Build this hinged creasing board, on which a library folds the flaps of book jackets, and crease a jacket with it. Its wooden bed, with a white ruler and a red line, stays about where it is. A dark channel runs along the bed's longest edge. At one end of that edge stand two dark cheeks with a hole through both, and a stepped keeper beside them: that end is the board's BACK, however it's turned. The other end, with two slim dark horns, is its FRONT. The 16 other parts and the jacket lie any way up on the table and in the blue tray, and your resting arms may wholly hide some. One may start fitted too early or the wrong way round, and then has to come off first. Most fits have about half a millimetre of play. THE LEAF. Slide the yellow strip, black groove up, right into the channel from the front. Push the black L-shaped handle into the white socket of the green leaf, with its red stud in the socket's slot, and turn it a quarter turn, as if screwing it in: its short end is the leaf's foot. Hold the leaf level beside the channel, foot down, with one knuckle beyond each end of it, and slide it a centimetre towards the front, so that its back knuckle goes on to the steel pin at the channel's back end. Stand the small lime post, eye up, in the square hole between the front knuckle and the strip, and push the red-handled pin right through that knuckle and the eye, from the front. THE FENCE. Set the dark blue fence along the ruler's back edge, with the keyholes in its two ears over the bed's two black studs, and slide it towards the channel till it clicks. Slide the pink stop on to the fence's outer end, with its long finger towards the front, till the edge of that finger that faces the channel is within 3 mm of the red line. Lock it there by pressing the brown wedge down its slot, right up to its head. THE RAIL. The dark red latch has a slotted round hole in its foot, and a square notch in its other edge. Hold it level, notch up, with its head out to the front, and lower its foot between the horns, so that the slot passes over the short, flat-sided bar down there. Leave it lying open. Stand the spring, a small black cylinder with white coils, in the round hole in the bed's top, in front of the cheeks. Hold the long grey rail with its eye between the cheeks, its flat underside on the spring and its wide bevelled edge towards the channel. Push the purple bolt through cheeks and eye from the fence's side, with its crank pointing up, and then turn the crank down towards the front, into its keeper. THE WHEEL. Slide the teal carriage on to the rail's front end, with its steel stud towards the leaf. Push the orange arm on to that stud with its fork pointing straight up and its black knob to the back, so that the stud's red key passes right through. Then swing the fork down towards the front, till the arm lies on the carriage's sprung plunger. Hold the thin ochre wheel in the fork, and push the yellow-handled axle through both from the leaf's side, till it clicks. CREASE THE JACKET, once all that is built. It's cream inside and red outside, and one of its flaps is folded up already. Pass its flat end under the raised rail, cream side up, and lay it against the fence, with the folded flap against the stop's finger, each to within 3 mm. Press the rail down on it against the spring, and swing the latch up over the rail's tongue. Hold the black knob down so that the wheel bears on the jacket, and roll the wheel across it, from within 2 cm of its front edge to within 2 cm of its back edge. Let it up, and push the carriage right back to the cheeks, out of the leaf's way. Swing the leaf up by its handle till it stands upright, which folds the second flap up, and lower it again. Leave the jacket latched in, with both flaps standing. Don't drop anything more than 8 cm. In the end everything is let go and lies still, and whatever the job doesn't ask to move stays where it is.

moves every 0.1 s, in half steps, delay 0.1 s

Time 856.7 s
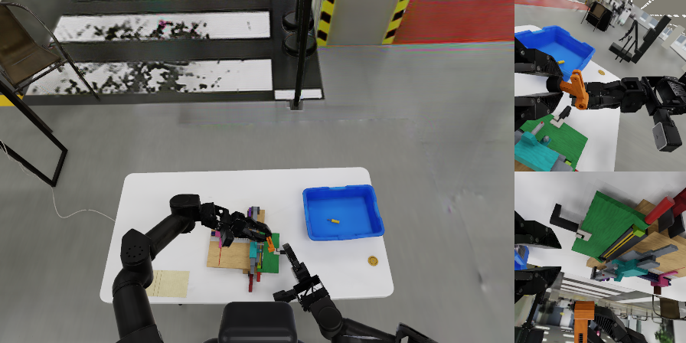C561 R523810341469546583472412538027e604748242 L506793347585551485449571451024e410728302

R503504508 L521532534549532521490e570482530
L513528533540528520490
L503524528532522516490
L493520518519512508490
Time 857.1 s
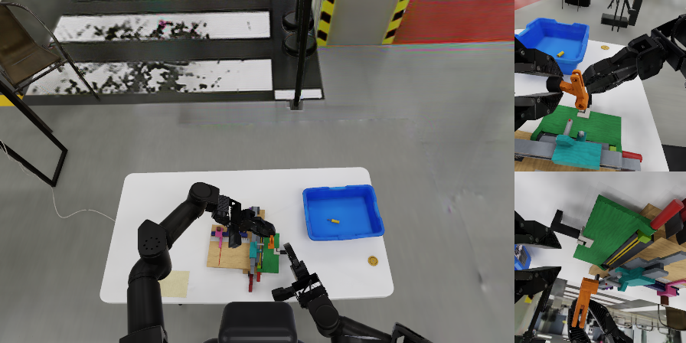C561 R524813342471549582471414541027e602750243 L508801352572568487431571487024e422725308

L489516506507504502490
L494508502
hold
hold
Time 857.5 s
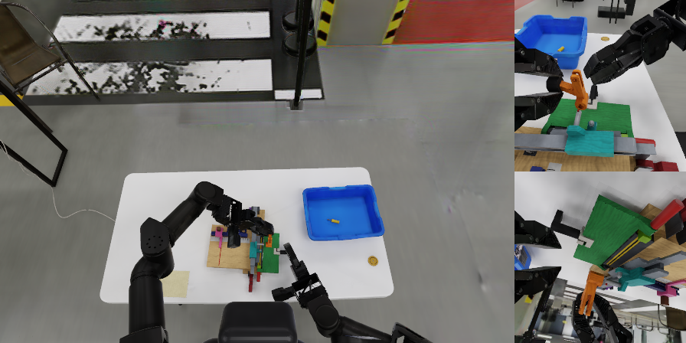C561 R524812342472549582471414541027e602750243 L507804353570570488429570494024e424724308

hold
L494502502
L490504503
L492502503
hold
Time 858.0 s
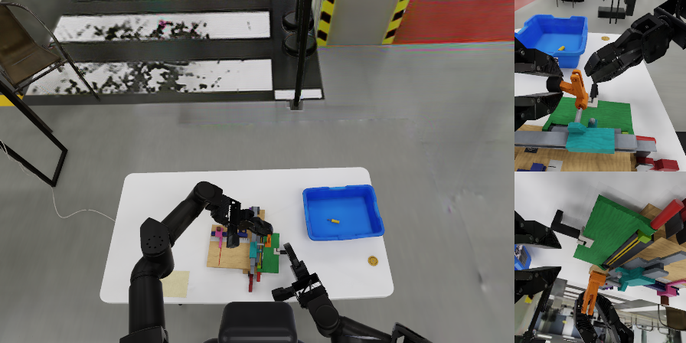C561 R524812342472549582471414541027e602750243 L505804354570570488429570494024e424724308

hold
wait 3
L502498499
hold
Le508500501
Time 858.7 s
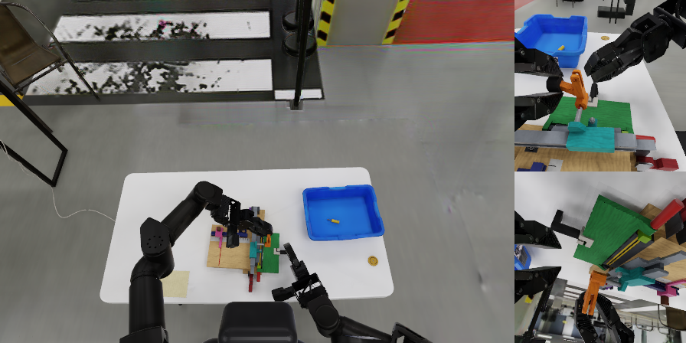C561 R524812342472549582471414541027e602750243 L506804354570570488429570494024e424724308

Le510500503
Le510500503
Le510500503
Le510500503
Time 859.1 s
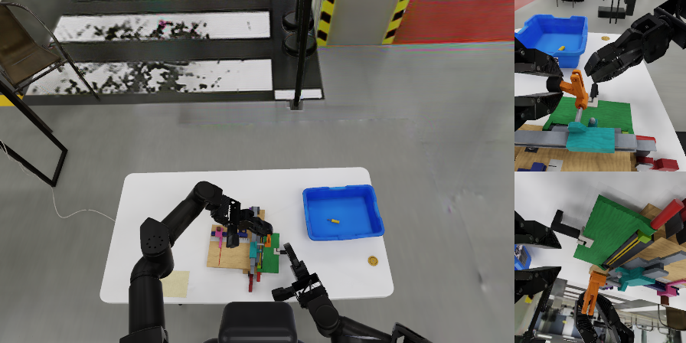C561 R524812342472549582471414541027e602750243 L506804354570570488429570494024e424724308

Le511500502
L498500501497500500490e511498502
L494500502e511498502
L491500502
L487502500
L489500498
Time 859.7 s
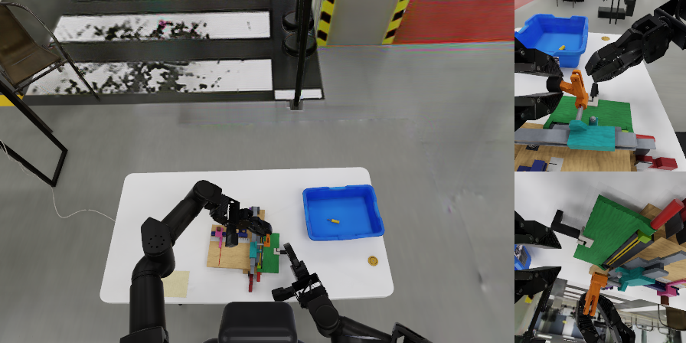C561 R524812342472549582471414541027e602750243 L504804354570570488429570493024e425724309

L492500499
L494500499
hold
hold
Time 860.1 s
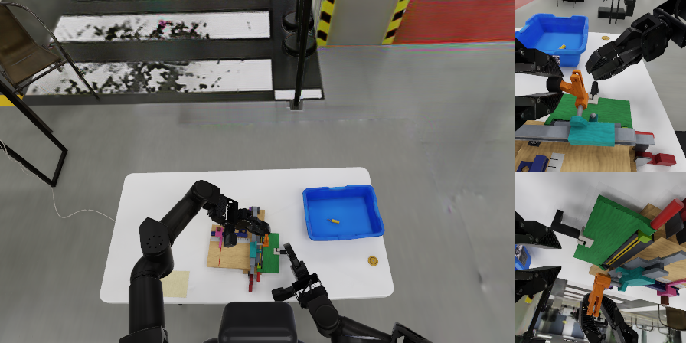C561 R524812342472549582471414541027e602750243 L503804354570570488429570493024e424724309

hold
hold
hold
hold
hold
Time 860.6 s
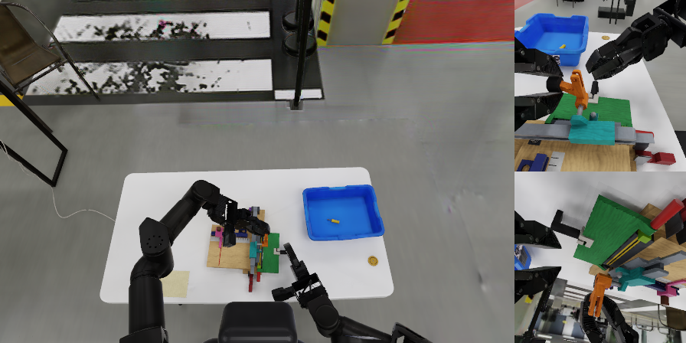C561 R524812342472549582471414541027e602750243 L503804354570570488429570493024e424724309

hold
L496500501
L488500501
L484500502
L483500500
L486500501
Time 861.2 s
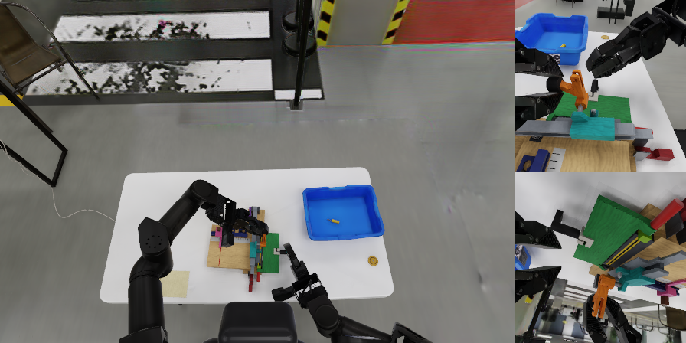C561 R524812342472549582471414541027e602750243 L501804354570570487429570493024e423723309

L488500501
L488500501
L488502501
L488502501
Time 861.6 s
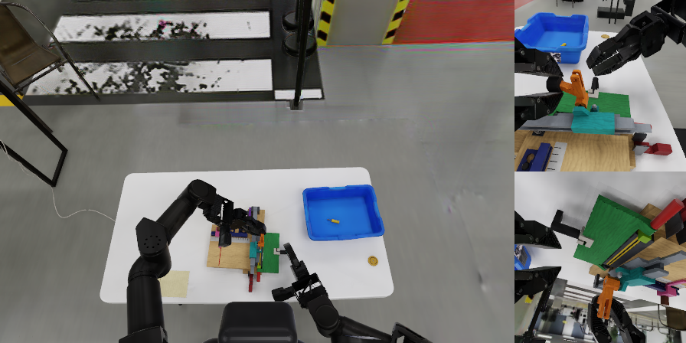C561 R524812342472549582471414541027e602750243 L499804354570570487429570493024e422723308

L493500500
L496500501
hold
hold
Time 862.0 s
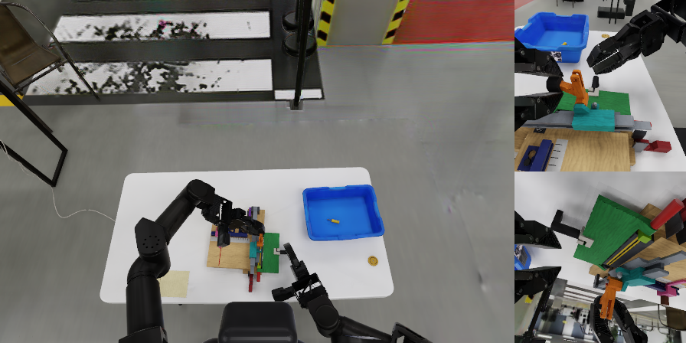C561 R524812342472549582471414541027e602750243 L498804354570570487429570493024e422723308

hold
L497502500
L494502499
L494500499
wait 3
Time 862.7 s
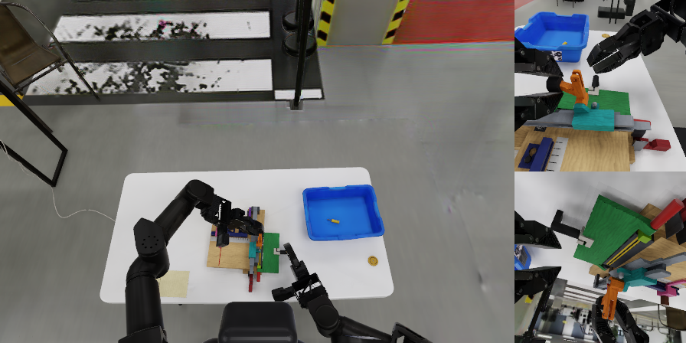C561 R524812342472549582471414541027e602750243 L497804354570570487429570493024e420723308

hold
L500498497508502501490
L501496494516504501490
L500490490526504498490
L502488486533502497490
L501488482536500498490
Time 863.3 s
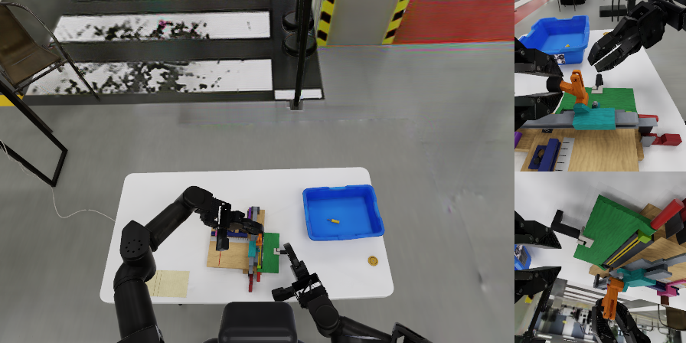C561 R524812342472549582471414541027e602750243 L497803354570571497429570504024e409723304

L504488479536502498490
L503488478535502496490
L501490479535502496490
L503490478535500496490
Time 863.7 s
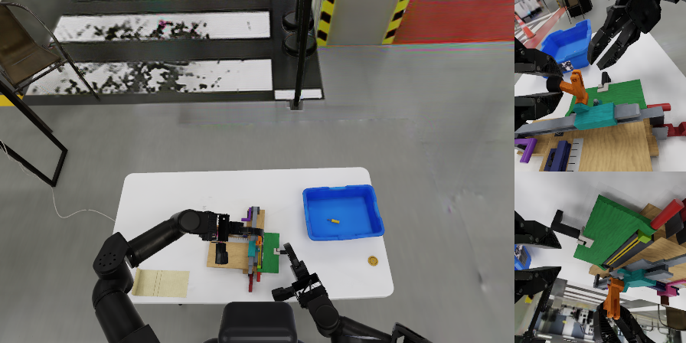C561 R524812342472549582471414541027e602750243 L496800352571569516430567523024e394724294

L503490478535500496490
L505492476535500496490
L505494476535502496490
L504498472535502496490
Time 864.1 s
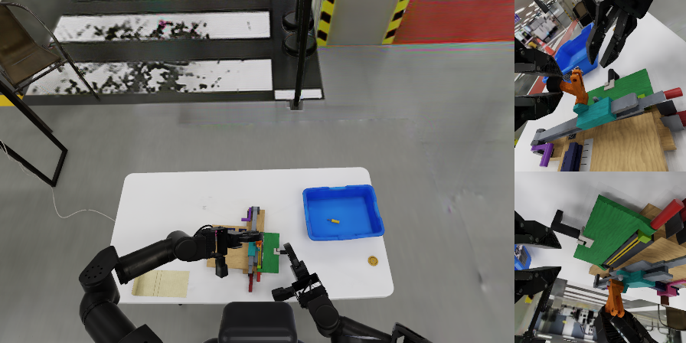C561 R524812342472549582471414541027e602750243 L496798350572561534430559540024e386727285

L502498473535500496490
L504500472533500497490
L502502473533500497490
L502504473533502497490e494534459
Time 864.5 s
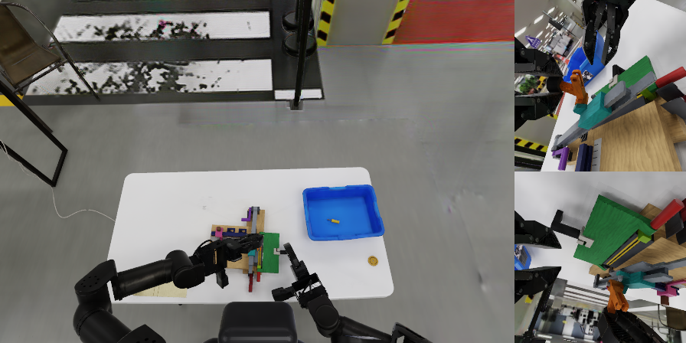C561 R524812342472549582471414541027e602750243 L496797346572549549431547555023e382731278

L499508473533500497490e498536461
L500506477532498496490
L500508477533500497490
L501512479532500499490
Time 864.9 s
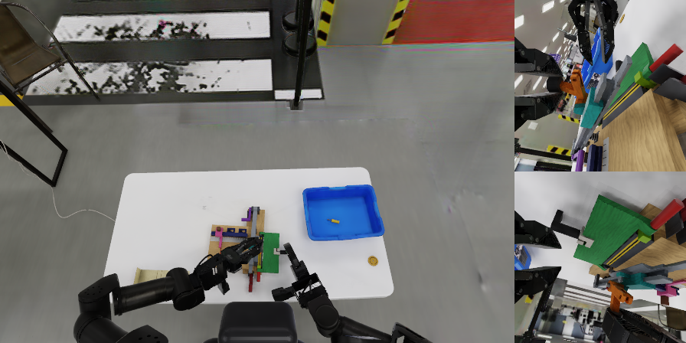C561 R524812342472549582471414541027e602750243 L496797342573533560432532566023e382737271

L500512480529500498490
L501512484519500498490
L500512487519500498490
L502506489523500497490
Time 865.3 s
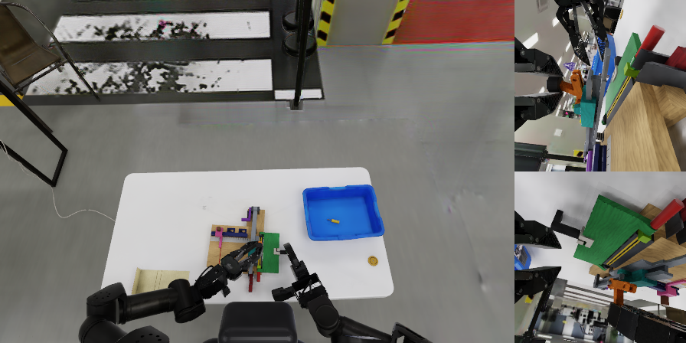C561 R524812342472549582471414541027e602750243 L496798340574520565432519571023e384742268

L500510487517500500490
L500510490513500500490
L502502496507500500490
hold
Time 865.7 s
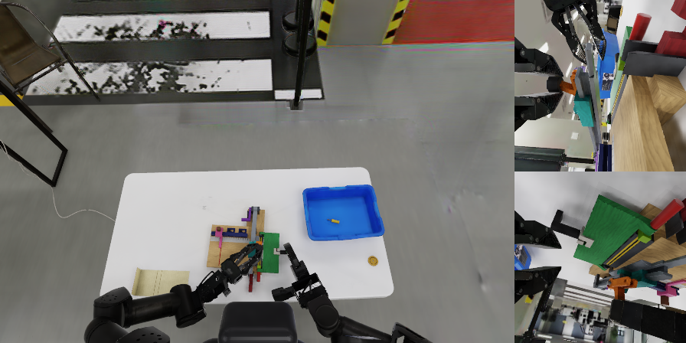C561 R524812342472549582471414541027e602750243 L496799338574512567432511573023e387746266

hold
hold
L502500499502500499514
L502500499502500499509
L500500500500500500507
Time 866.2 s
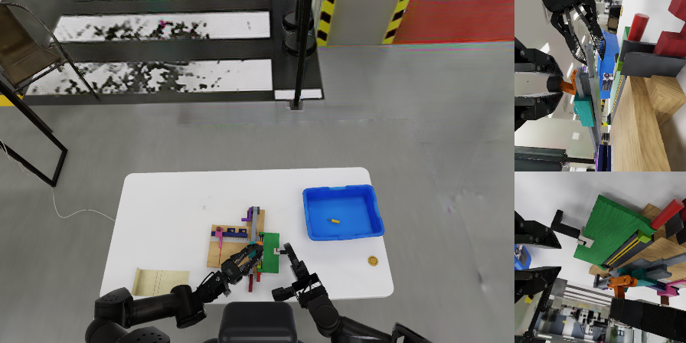C561 R524812342472549582471414541027e602750243 L496799338574511567432510573027e387746266

hold
hold
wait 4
L492498496
L484498489
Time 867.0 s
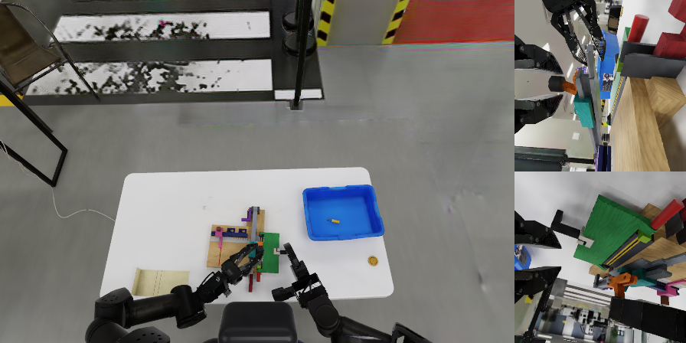C561 R524812342472549582471414541027e602750243 L496799337574511567432510573031e387746266

L479496479
L474498469
L471498465
L469498463
